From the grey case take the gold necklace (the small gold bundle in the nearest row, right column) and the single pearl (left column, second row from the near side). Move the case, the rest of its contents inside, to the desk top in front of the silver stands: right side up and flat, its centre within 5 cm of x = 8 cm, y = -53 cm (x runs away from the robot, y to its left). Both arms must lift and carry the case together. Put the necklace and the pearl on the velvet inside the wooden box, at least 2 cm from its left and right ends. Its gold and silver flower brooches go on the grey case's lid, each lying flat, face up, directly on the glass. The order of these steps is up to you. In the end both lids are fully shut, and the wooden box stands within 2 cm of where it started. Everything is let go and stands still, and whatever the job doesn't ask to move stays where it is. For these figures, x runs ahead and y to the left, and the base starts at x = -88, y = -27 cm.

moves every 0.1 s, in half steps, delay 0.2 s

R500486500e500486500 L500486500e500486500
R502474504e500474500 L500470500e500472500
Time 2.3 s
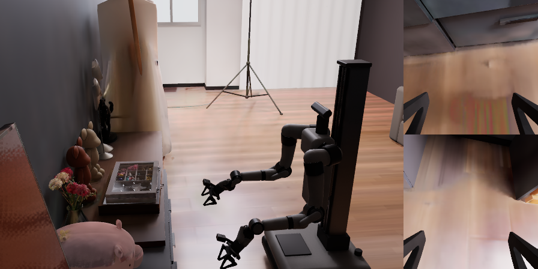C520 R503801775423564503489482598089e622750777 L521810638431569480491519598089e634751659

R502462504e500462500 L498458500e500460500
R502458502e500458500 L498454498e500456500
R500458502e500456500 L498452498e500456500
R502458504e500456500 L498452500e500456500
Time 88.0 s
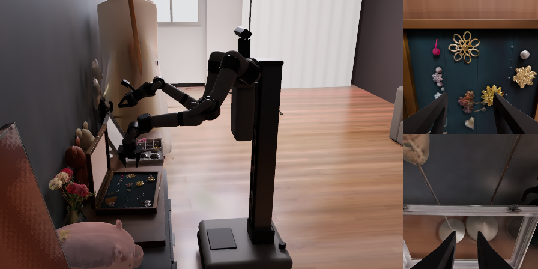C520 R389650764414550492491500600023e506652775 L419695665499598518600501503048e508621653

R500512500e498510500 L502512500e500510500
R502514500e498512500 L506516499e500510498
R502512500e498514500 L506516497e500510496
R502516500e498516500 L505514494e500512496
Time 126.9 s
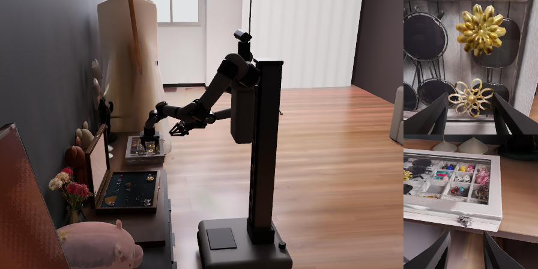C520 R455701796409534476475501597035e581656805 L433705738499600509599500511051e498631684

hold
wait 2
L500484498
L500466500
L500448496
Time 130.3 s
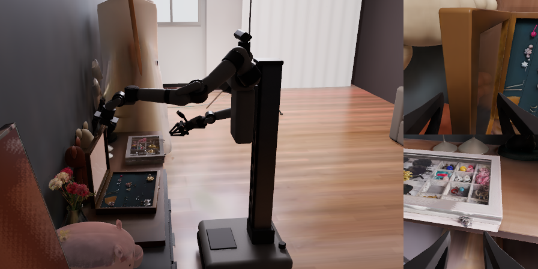C520 R455701796409534476475501597035e581656805 L387657665464593500593536504057e496605662

hold
L516500502499500506487
L534498501499500514487
L567506495500498522494
L591522479499496526500
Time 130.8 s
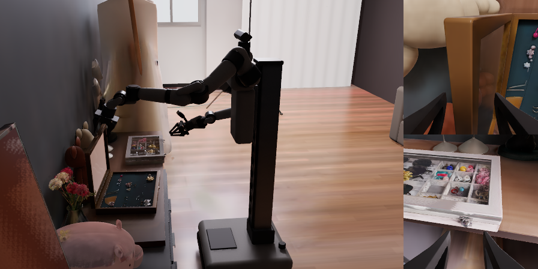C520 R455701796409534476475501597035e581656805 L388654669457590500590543502044e501606656

L605538476497496526500
L606544480497496528500
L606554482499496528500
L604562484500496526500
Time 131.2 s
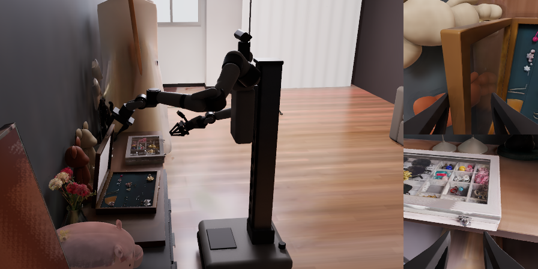C520 R455701796409534476475501597035e582656805 L404654669436576499576564501044e518609641

L600570487498496522500
L595574491500498518500
L589576494500498516500
L583580492498498516500
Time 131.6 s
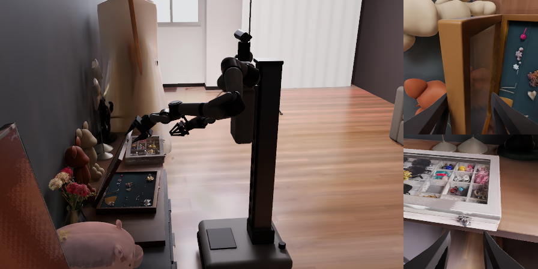C520 R455701796409534476475501597035e582656805 L422664669421561499561579502044e533611633

L575584497499498514500
L563578496499498514500
L546574498499498510500
L536572497499500506500
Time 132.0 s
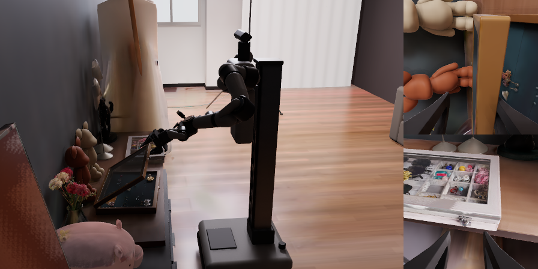C520 R455701796409534476475501597035e582656805 L436679669414551498551586503044e541617632

L524566498500500504500
L518560502500500504500
L512552503
L510550505502500504500
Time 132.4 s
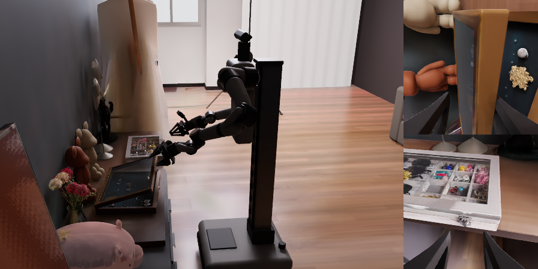C520 R455701796409534476475501597035e582656805 L442692668412548497548588502044e545624633

L508540505e519546516
L508532503e523544514
L516528502
L520522504
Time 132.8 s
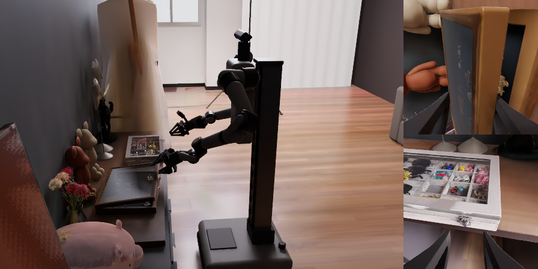C520 R455701796409534476475501597035e582656805 L444700667411545497545589502044e547631636

L520512504
L520506502e522512500
L520504500e528512501
L526510500
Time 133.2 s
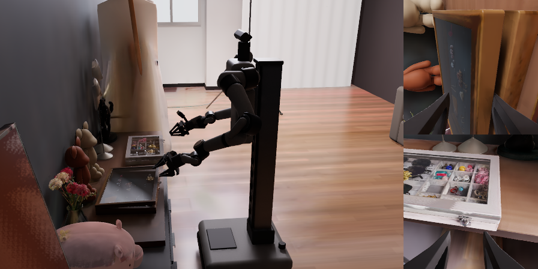C520 R455701796409534476475501597035e582656805 L446702668411545497544590503044e550633637

L528508501
L522498498498500496500
L534484499500500480500
L547476496501498466500e501426464
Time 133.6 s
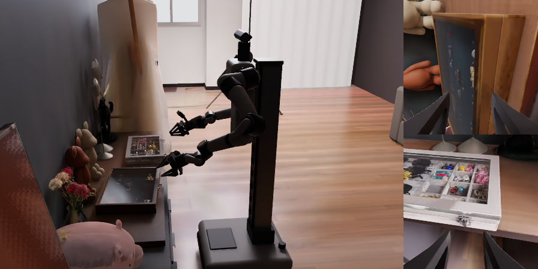C520 R455701796409534476475501597035e582656805 L450702669411545498545589502044e553631635

L549476497501500464500e495420467
L539478492499500470500
L525492490500500480500
L513502495501500492500
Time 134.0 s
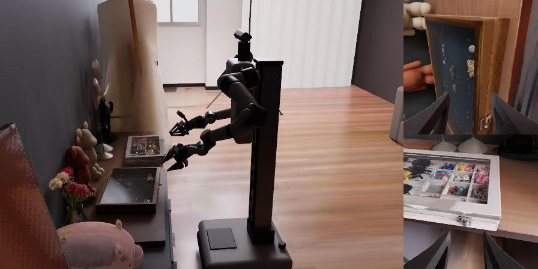C520 R455701796409534476475501597035e582656805 L458696669422562499562578503044e553621631

L506508497
L506508497
L508508497
L508510497
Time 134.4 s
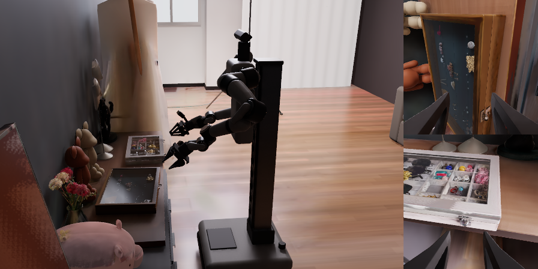C520 R455701796409534476475501597035e582656805 L458694669423564499563577503044e552616629

L504506498
L504506500
L502504500
L502504500
